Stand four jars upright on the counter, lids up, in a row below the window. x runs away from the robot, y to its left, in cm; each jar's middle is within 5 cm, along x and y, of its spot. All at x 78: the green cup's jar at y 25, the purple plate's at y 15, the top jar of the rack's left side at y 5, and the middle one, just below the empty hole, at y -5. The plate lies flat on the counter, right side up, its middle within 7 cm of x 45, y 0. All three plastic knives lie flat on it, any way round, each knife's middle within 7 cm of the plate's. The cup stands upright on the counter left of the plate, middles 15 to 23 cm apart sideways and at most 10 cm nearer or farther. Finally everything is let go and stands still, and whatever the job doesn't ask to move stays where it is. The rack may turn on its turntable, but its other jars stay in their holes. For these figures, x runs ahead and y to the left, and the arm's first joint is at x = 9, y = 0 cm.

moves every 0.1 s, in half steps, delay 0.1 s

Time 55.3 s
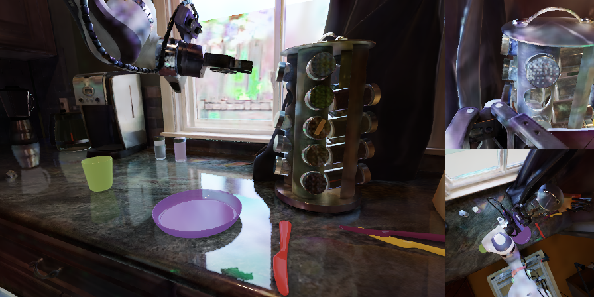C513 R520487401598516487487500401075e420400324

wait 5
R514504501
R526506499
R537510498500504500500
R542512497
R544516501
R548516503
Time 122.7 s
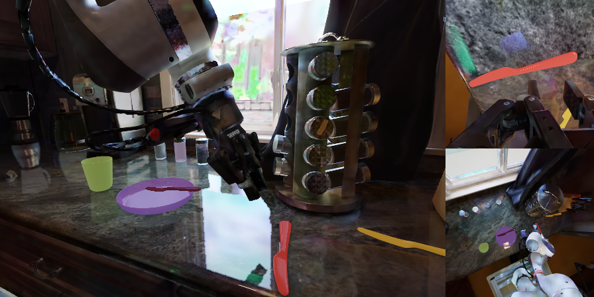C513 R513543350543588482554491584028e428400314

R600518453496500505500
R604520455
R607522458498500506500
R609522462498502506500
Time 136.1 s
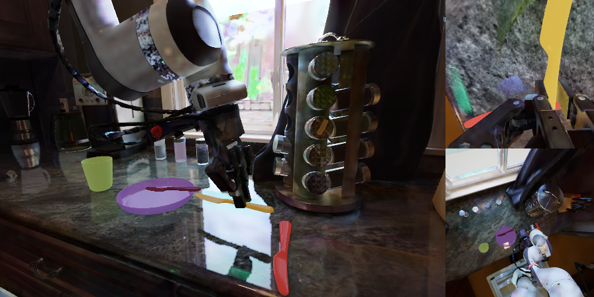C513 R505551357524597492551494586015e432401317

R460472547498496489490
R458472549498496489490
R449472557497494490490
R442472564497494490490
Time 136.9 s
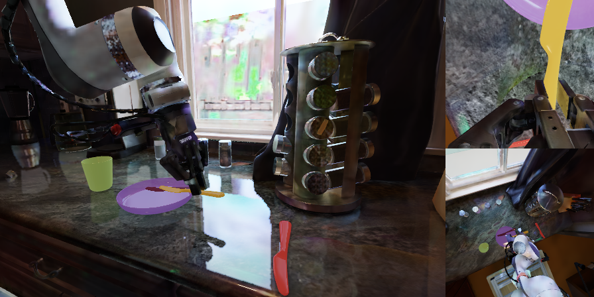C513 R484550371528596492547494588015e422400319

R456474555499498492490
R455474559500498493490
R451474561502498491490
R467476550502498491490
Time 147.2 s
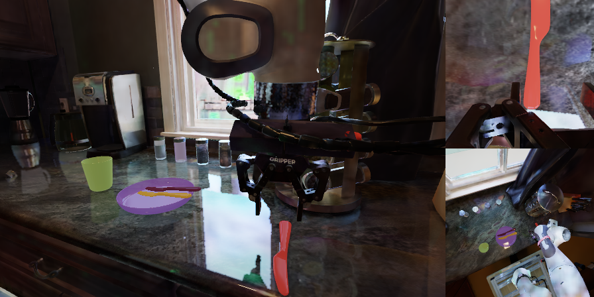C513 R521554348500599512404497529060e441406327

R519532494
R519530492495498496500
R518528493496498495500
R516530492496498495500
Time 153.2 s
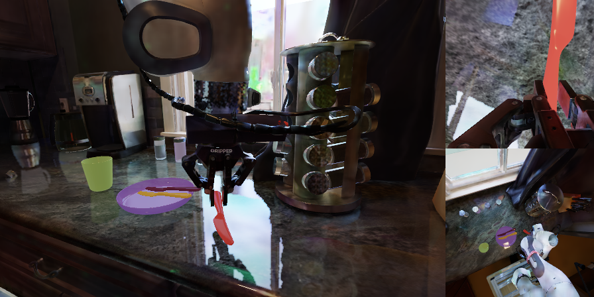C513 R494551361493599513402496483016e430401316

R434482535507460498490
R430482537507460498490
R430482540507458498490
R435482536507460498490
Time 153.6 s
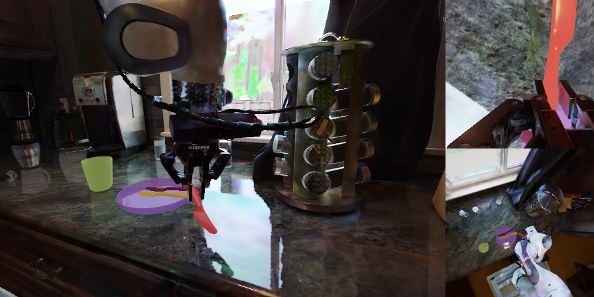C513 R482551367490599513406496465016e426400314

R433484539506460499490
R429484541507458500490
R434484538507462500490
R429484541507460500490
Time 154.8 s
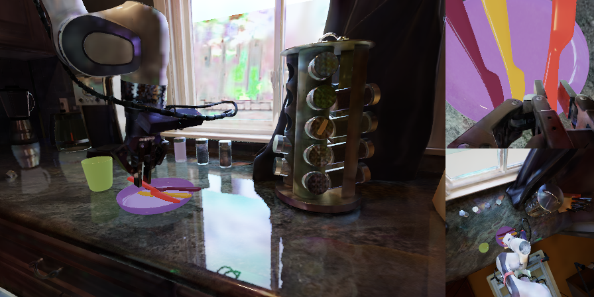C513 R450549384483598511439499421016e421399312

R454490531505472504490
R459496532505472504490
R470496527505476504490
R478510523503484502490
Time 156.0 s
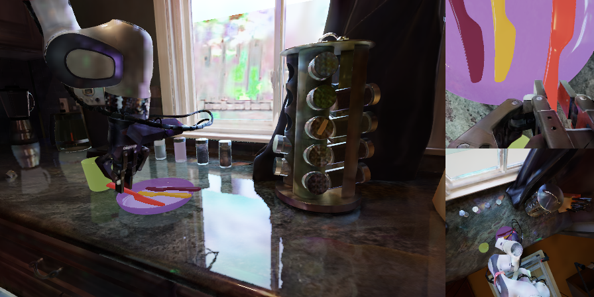C513 R438555388479597510454499411016e420400320

R511518518
R511512518
R511506518
R510502520
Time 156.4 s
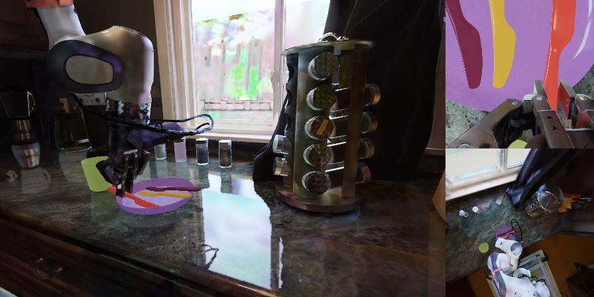C513 R439557388479597510454499411016e420400324

R511502518
R511502518
R508502516
R507502510
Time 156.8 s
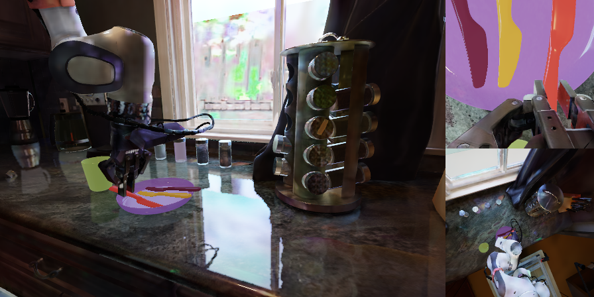C513 R439557390479597510454500411016e420401325

R504502505
hold
hold
hold
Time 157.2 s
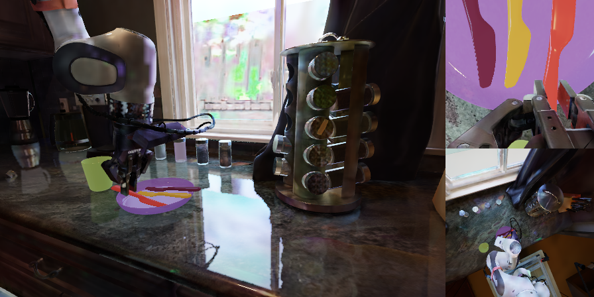C513 R440557391480597511455500411016e420401326

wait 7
R500500497499500502514
R500498497499500502508
R500498497499500502508
hold
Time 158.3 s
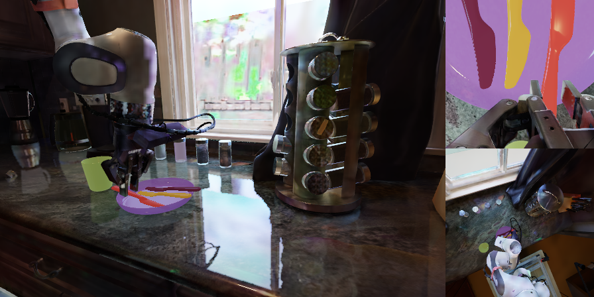C513 R440557391480597510455500411024e420401326

R498480499
R497462498
R497430500
R497400500
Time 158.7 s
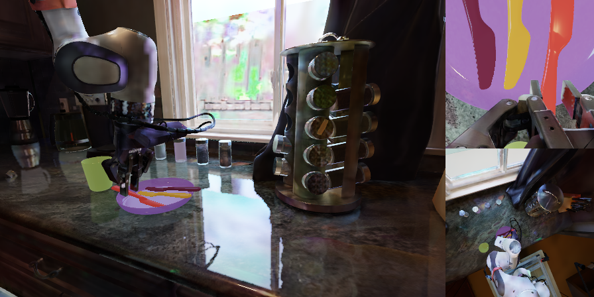C513 R440556391480598509456499410024e420401324

R498366499
R499346494506504502500
R499332492506504499500
R498328489
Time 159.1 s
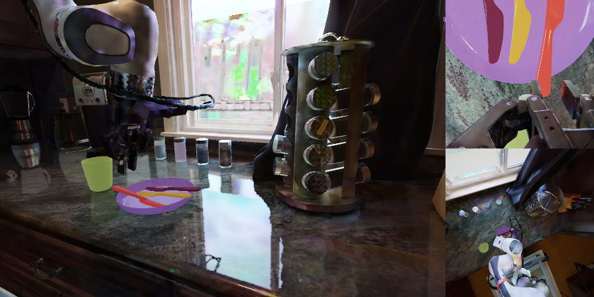C513 R440541392478597509457498410024e418399308

R501372488
R504420488
R508462486
R508488486495504496500
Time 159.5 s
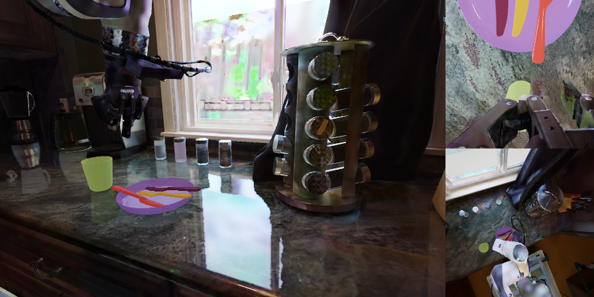C513 R439523392477597512456501410024e413400290

R510498487495502496500
R510498487495502496500
R509496492495502496500
R505496494
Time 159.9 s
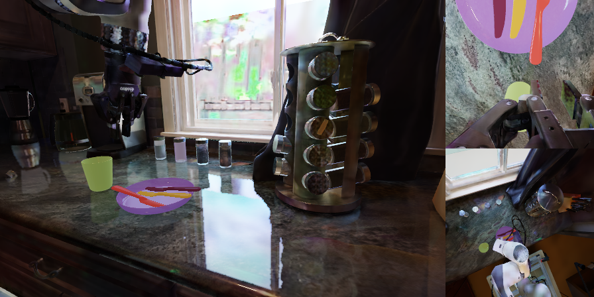C513 R440523391478597511456500410024e412400289

R501494498
R502494501
R500494503
R500494503
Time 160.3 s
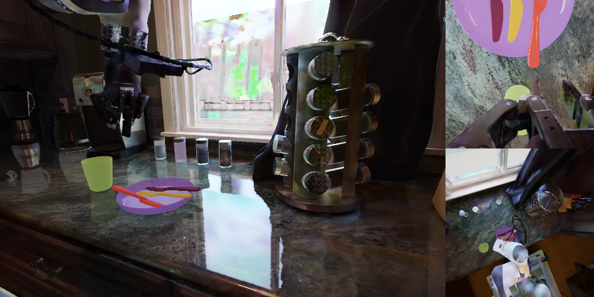C513 R440523390479597510455499411024e412400289

R500496503
hold
hold
hold
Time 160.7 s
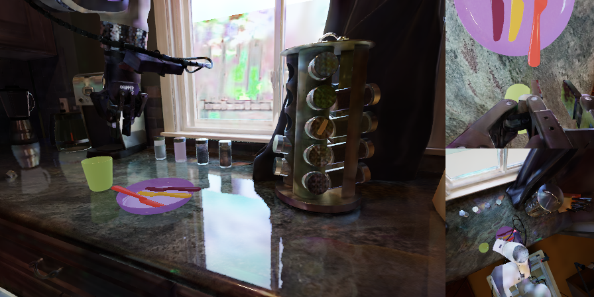C513 R440522391479597510455500410024e411400288

hold
hold
hold
hold
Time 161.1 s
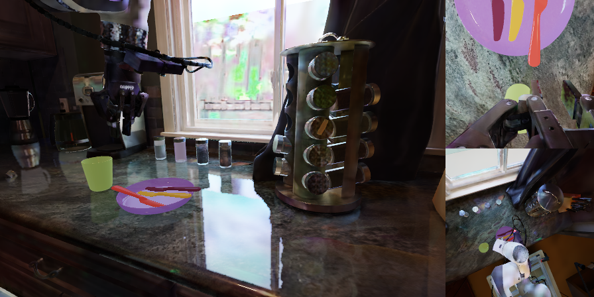C513 R440522391479597510455500410024e411400288

hold
hold
hold
hold
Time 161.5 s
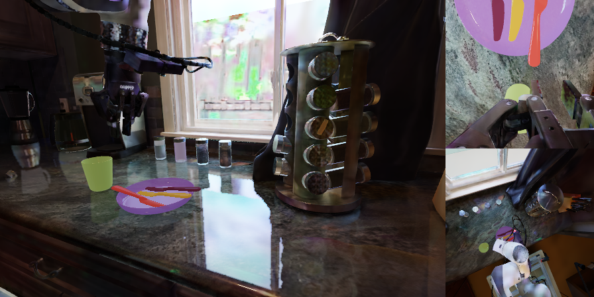C513 R440522391479597510455500410024e411400288

hold
hold
hold
hold
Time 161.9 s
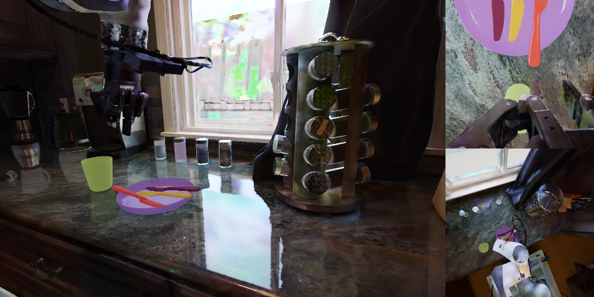C513 R440522391479597510455500410024e411400288

done
